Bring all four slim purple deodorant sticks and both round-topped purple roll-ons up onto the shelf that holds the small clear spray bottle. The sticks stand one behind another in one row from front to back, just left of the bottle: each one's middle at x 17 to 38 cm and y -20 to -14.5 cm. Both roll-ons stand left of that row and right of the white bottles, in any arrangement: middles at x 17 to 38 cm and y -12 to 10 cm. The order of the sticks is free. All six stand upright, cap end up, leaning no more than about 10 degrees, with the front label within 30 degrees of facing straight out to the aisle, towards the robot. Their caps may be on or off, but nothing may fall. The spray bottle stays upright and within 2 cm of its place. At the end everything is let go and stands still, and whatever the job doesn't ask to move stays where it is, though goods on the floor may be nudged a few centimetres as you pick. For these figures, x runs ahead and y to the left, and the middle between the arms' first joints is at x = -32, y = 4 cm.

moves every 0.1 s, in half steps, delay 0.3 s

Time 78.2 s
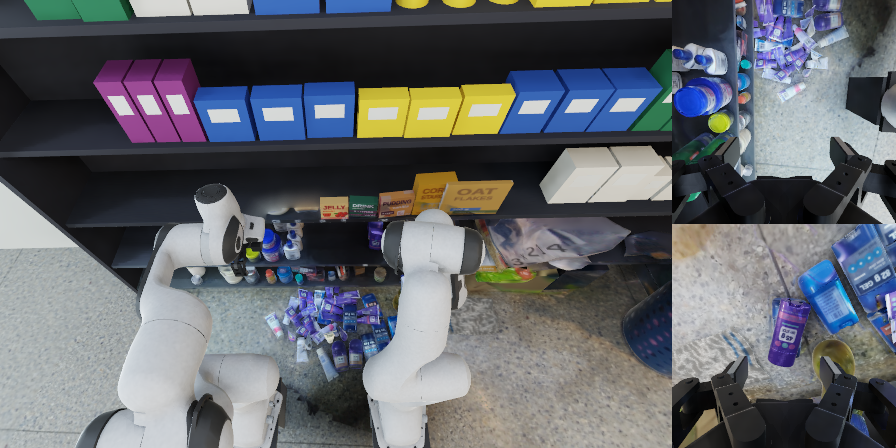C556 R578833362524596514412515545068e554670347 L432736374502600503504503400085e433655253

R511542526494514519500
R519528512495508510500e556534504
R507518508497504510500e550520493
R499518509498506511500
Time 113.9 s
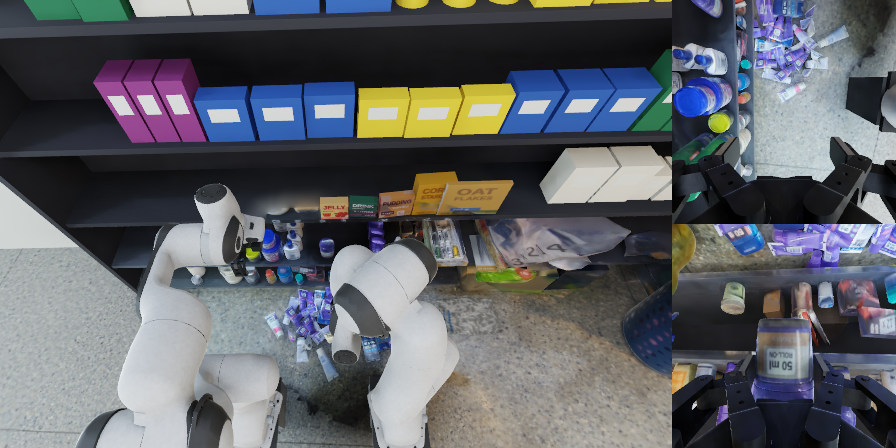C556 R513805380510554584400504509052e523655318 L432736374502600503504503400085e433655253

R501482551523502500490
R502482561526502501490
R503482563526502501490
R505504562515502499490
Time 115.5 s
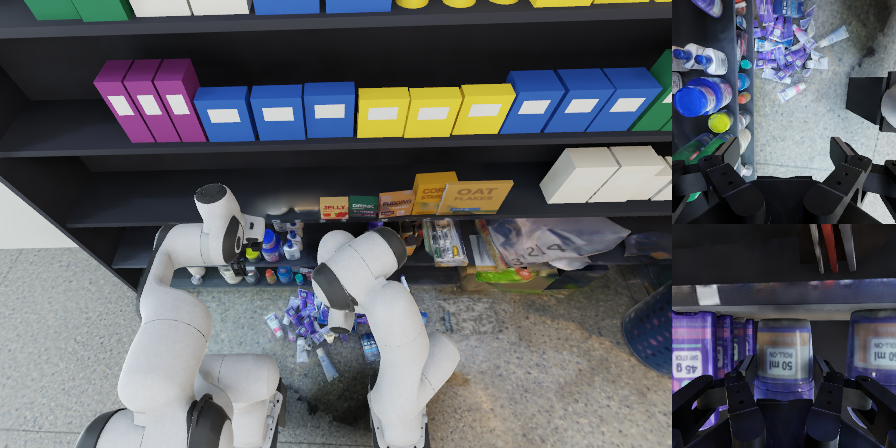C556 R514800417514521597401499514052e512669335 L432736374502600503504503400085e433655253

R504510518
R504508511
R505506507
R503504503
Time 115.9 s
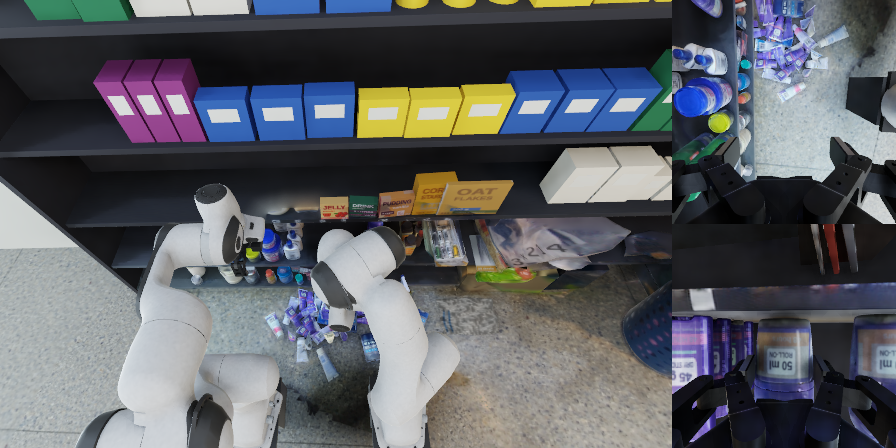C556 R514801420514521597401499514052e512671337 L432736374502600503504503400085e433655253

hold
hold
hold
hold
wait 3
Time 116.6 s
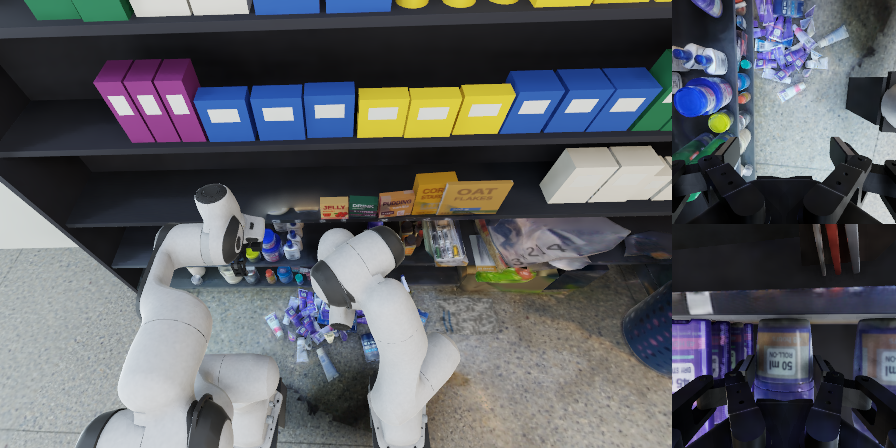C556 R514802421514521597401499514052e511672338 L432736374502600503504503400085e433655253

R500500500500500500515
R500500500500500500515
R499500498500500500515
R500500500500500500510
R495492474
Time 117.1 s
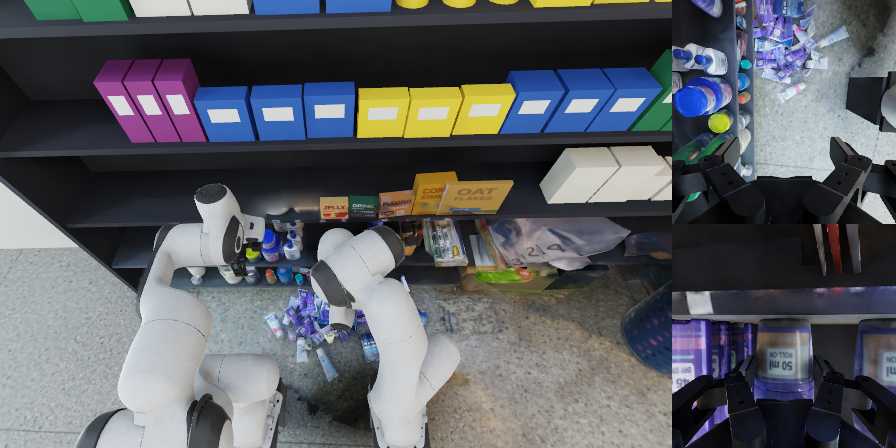C556 R514802421514521597401500514055e511672338 L432736374502600503504503400085e433655253

R494486451
R489466421
R489450415
R490434417
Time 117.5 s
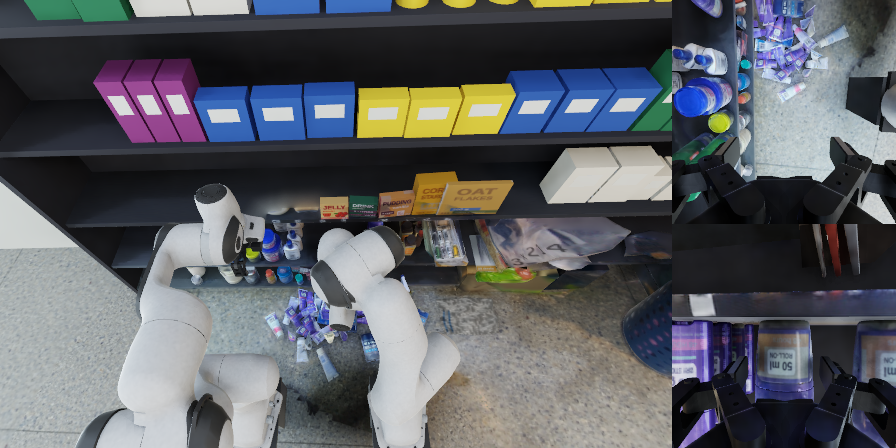C556 R514802418514521597401500514068e512671336 L432736374502600503504503400085e433655253

R492428424
R496454457
R501486485
R503506503
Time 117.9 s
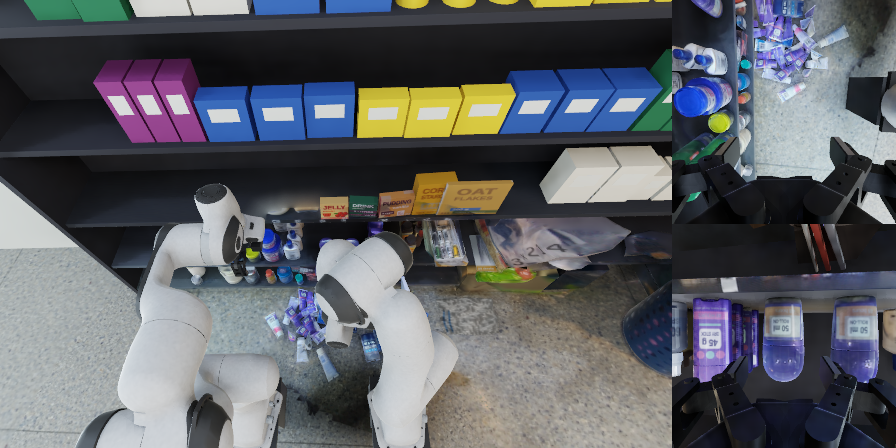C556 R511792402514521597401500514068e514662326 L432736374502600503504503400085e433655253

R501504502
hold
hold
hold
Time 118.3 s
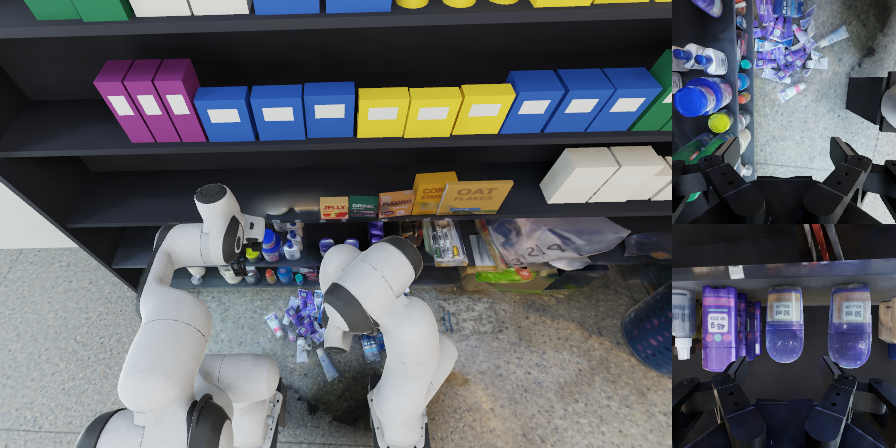C556 R511789399514521597401500515068e518658321 L432736374502600503504503400085e433655253

hold
hold
hold
hold
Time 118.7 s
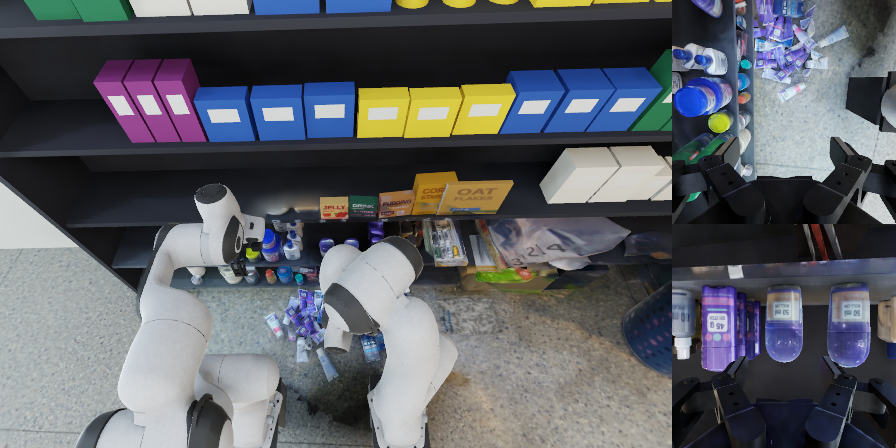C556 R511788399514521597401500514068e518658321 L432736374502600503504503400085e433655253

hold
hold
hold
hold
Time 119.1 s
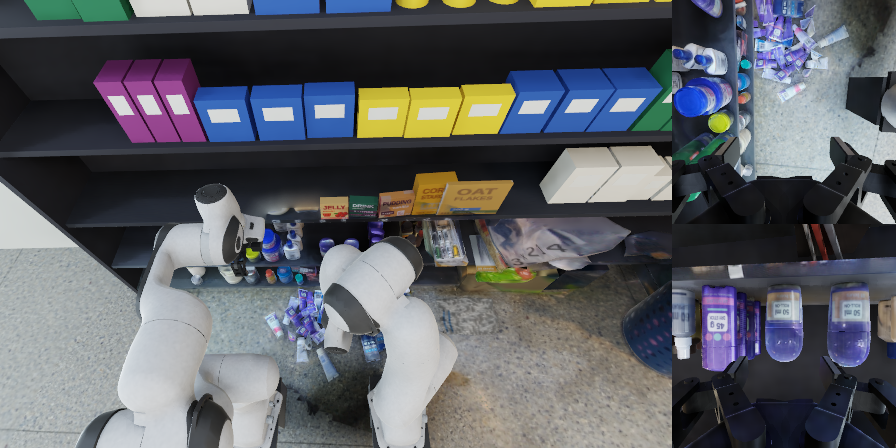C556 R511788399514521597401500514068e518658320 L432736374502600503504503400085e433655253

hold
hold
hold
hold
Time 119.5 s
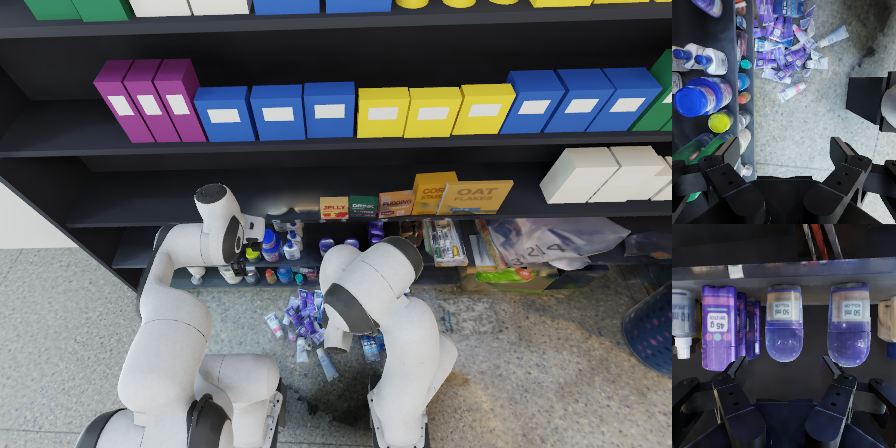C556 R511788399514521597401500514068e518658320 L432736374502600503504503400085e433655253

done
